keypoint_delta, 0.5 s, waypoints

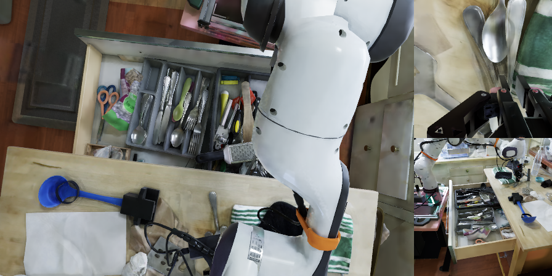R 56 717 -310, 4 99 -15, 98 -1 19, 17. Camera 751, -1 100 3, 100 1 0

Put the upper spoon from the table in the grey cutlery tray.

R501507492516500498484501493
